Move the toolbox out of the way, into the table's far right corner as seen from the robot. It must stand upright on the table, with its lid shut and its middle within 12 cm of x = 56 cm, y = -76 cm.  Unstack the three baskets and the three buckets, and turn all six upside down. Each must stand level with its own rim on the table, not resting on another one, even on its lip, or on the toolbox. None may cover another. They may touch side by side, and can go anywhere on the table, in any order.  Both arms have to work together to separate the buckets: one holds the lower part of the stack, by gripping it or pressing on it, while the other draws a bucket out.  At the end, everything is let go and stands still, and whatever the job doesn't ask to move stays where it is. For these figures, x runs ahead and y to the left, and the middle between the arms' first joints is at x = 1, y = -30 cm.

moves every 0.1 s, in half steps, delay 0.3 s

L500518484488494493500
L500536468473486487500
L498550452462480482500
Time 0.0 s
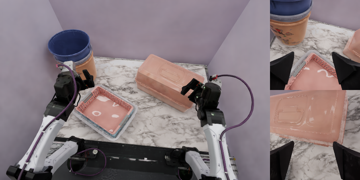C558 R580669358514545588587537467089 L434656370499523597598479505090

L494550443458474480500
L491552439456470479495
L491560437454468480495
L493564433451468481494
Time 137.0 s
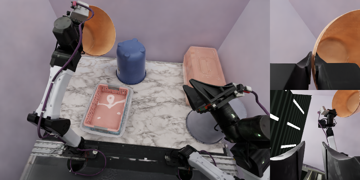C558 R543589314451473582485596523037 L428596405474486595583548530008

L499510502
L499510502
L499510502
L499508502
L499508502
L499508502
L499506502
L499504502
hold
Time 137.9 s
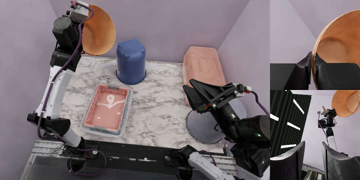C558 R543589314451473582485596523037 L428596405474486596583548530008

hold
hold
hold
hold
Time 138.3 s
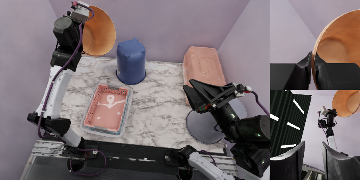C558 R543589314451473582485596523037 L428597405474487596582549529008

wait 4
L527486497506506506493
L555474497510510515493
L581462496516516521493
L570464499515514518493
L569466501517512519493
L571472504516510521493
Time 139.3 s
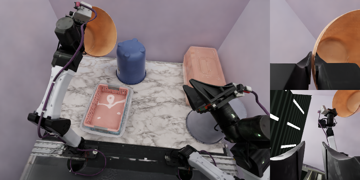C558 R543589314451473582485596523037 L434595404479485597581553526008

L585472505518512524493
L573480505514510520493
L576484505515510518493
L576488505515510518493
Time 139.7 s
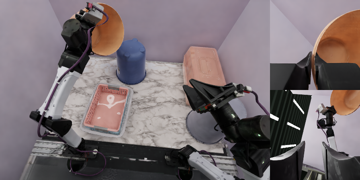C558 R543589314451473582485596523037 L443591404486478596578557525008

L589490503516510521493
L574496504512508519493
L579504507512510519493
L580508510512510519493
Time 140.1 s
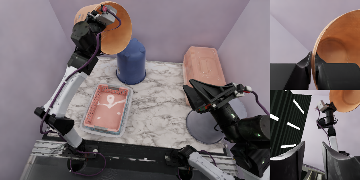C558 R543589314451473582485596523037 L455588404494471595575562524008

L592510509513512521493
L578512509511510518493
L587516506511512520493
L589516503511514520493
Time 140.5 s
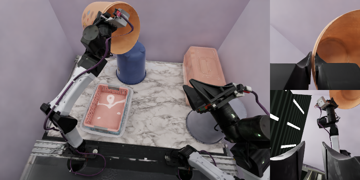C558 R543589314451473582485596523037 L468587404502464593571566524008

L596516502515516522493
L584516503511514520493
L591522502512516523493
L595524500514518524493
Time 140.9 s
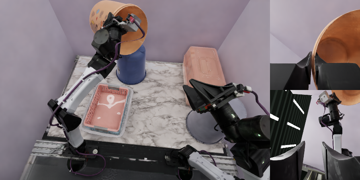C558 R543589314451473582485596523037 L478589404507462592568569523008

L604524496515520525493
L591520495515518522493
L595524492515520525493
L597524489516522528493
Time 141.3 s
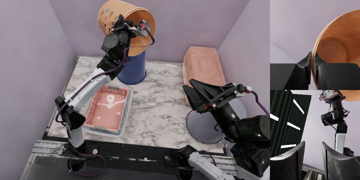C558 R543589314451473582485596523037 L491592404516458590564574523008

L601522485520522530493
L587520486517520526493
L594522481519522527493
L596522477521524531493
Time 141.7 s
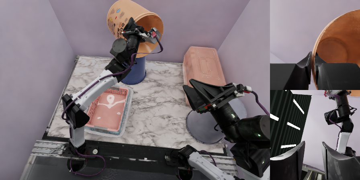C558 R543589314451473582485596523037 L501595404525456587559577522008

L596520475524524530493
L604524468528528535493
L608528461531530539493
L590524464528526535493
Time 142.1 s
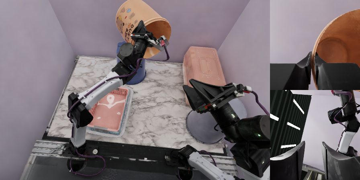C558 R543589314451473582485596523037 L514598402538454580553582522008

L589528462530526536493
L591530458533528538493
L571526465529522533493
L575542467529522533493
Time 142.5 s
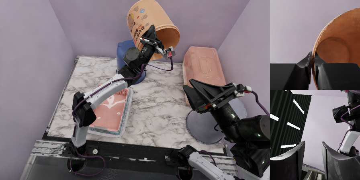C558 R543589314451473582485596523037 L527601398553453571544587524008

L575554470530520536493
L572554472529518533493
L570568478528514532493
L566578483524512530493
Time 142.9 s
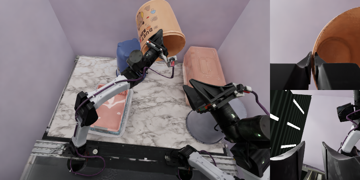C558 R543589314451473582485596523037 L535605395564454562536589528008

L563584488522510529493
L548566489519508523493
L542566492518504520493
L535568492516502516493
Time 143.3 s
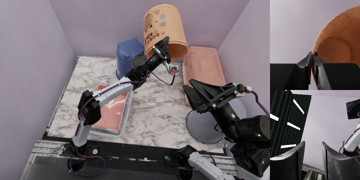C558 R543589314451473582485596523037 L545617395575461553524591533008

L535574495516500516493
L528562495515500514493
L529568498514500515493
L526572499513498514493
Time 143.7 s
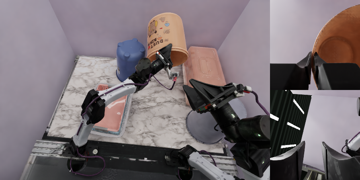C558 R543589314451473582485596523037 L550627396579466551518592534008

L525576501513498514493
L520562498512498511493
L518570497512496511493
L515574497512496511493
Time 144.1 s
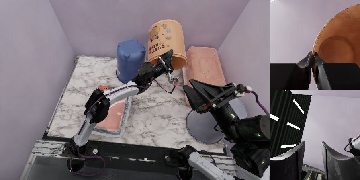C558 R543589314451473582485596523037 L554639398581471552510593535008

L515578497512494511493
L514586499512494511493
L513592501512494511493
L507574500511494509493
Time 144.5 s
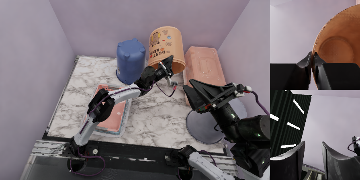C558 R543589314451473582485596523037 L557652399582476552505594535008

L504568498512494507493
L500562496513494505493
L498556492515494502493
L497558489513496501493
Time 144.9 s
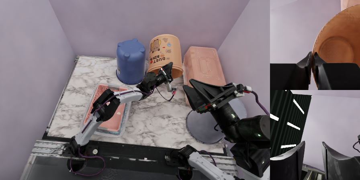C558 R543589314451473582485596523037 L560665401583482553499594534008

L497556482512498500493
L495550476512498500493
L495534460512498500493
L497530450509498501493
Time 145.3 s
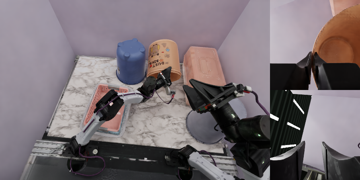C558 R543589314451473582485596523037 L560676401582483555497594534008

L499538442503498502493
L501546438
L504556438492500507493
L506564439485502510493
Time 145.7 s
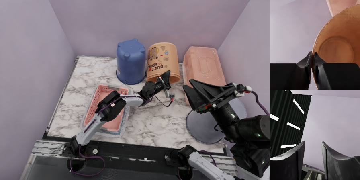C558 R543589314451473582485596523037 L559680397580477555500592539008

L505574443479502513504
L505582447473502514500
L506590455470502515506
L504598461466502515500
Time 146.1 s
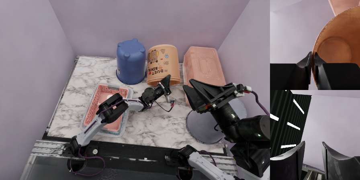C558 R543589314451473582485596523037 L559681388580472554503591542008

L500606468463500516508
L503616467460502516500
L506626466457504519500
L507636467454504520500
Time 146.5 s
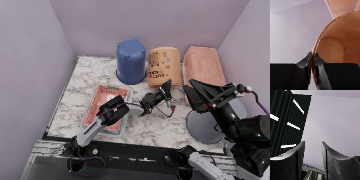C558 R543589314451473582485596523037 L559684382579472555504592540009

L506644469453504521508
L505650471450504522500
L506644478454506524514
L506650478453506526500
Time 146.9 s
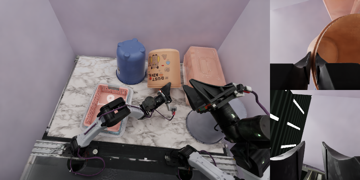C558 R543589314451473582485596523037 L559686378578472557507593536011

L503654479452504527496
L497648482453500528495
L491650488454498531500
L490646494457496530514
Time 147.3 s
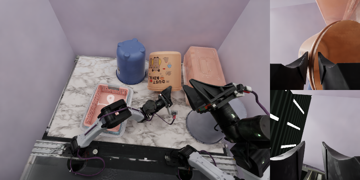C558 R543589314451473582485596523037 L561691373580476555511596526022

L486642501456496532512
L482634508456494532508
L480626511457492530514
L478620510458492529514
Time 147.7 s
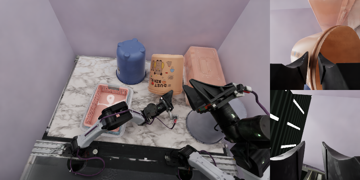C558 R543589314451473582485596523037 L563694369582480553512597519028

L479610504460494525525
L478604499463494525516
L479600492465494521526
L479598488467494520516
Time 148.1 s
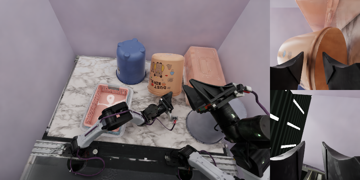C558 R543589314451473582485596523037 L563702369583489555508599508047

L480592483466494519518
L478588482464496518508
L478586478456496521509
L477578475450496519500
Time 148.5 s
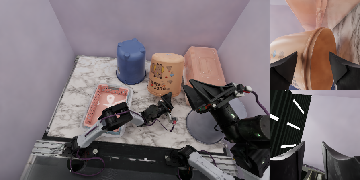C558 R543589314451473582485596523037 L563707368582496556507600497077

L476560474448496518505
L477536473448496514500
L476514465454496512500
L476496461462496510500
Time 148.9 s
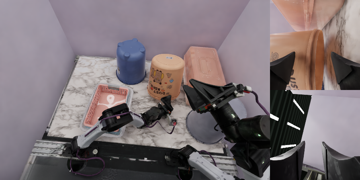C558 R543589314451473582485596523037 L563715365583508556503598481086

L477486452471496513500
L477484445479498516500
L474504457483496518500
L471524474486496520500
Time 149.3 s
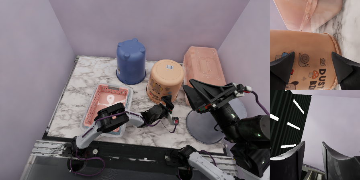C558 R543589314451473582485596523037 L563709361583514554506594467088

L469544489486496520500
L469554494488496521500
L469550494489496519500
L471546495489496519500
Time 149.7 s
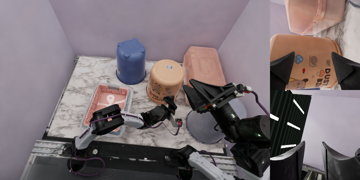C558 R543589314451473582485596523037 L564703356584514553506593465088

L475538495491496516500
L486518496494498510500
L492502498
L497496501
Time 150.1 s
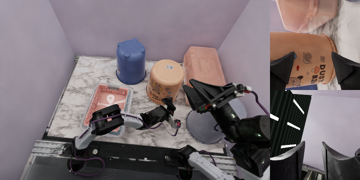C558 R543589314451473582485596523037 L561709356582522553500592461088

hold
hold
L501504498
hold
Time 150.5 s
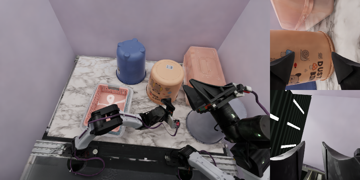C558 R543589314451473582485596523037 L560708355581524554499592460088

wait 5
L472492496493492496500
L446480489483484493500
L434470487478480490500
L429446491478476482492
L426444492475474479492
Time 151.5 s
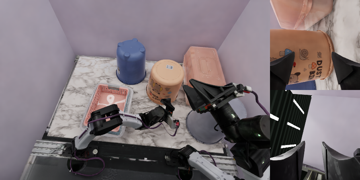C558 R543589314451473582485596523037 L557711355579528555498590457088

L423466490475476483494
L418482494473474487494
L415486499472474488495
L415488504472474488500
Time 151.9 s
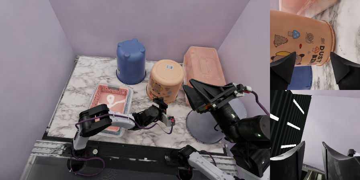C558 R543589314451473582485596523037 L545701354575526561512585449081

L412486509472474488495
L408486516471472486495
L404490523472472488500
L403494524472470488494
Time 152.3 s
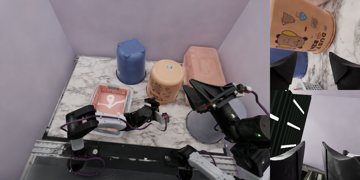C558 R543589314451473582485596523037 L535698352571528564521579442076

L404496523471472490495
L407500520471474490500
L404504518469474489495
L404506514469474489495
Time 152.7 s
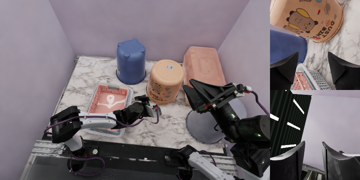C558 R543589314451473582485596523037 L520692355564530570537568437067

L412510509470476492500
L413510507468476491495
L410514503468476491495
L417520500468478491500
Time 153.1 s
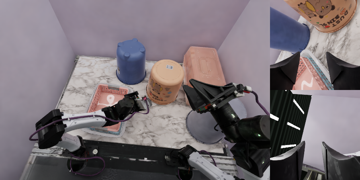C558 R543589314451473582485596523037 L505688359556533576552557437063

L415522495467476493495
L414522492466476492495
L422526491469478494500
L415526490467476493495
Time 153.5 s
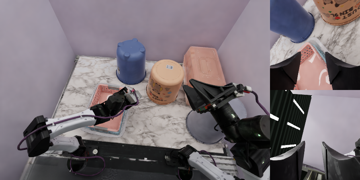C558 R543589314451473582485596523037 L492685360549537579565545439057

L415530487467474493495
L425534486469476494500
L423534485467474493495
L419534483467472493495
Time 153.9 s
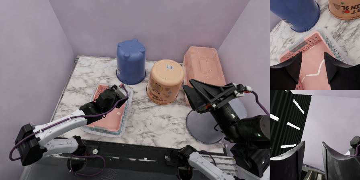C558 R543589314451473582485596523037 L479684360542542580575533443050

L429534487468476495500
L425530486469474494495
L423530485467474493495
L437524489472478493500
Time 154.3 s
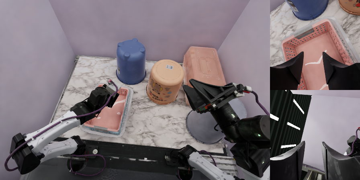C558 R543589314451473582485596523037 L468685360534548581584524451045

L440516488473478491495
L449510489474480489495
L448506490477480489500
L465498493483484490500
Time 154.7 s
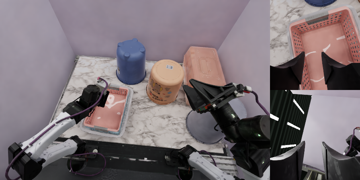C558 R543589314451473582485596523037 L455688359523556579591515462040

L476498490485488489500
L482496492487492490500
L477496496487490490500
L480492498490490494500
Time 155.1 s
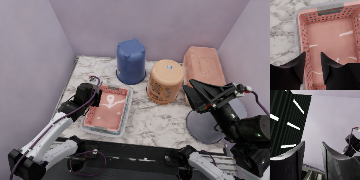C558 R543589314451473582485596523037 L447690358517562576596508472036

L485492498490492494500
L488492497491494495500
L485494498490494494500
L485494498491494495500
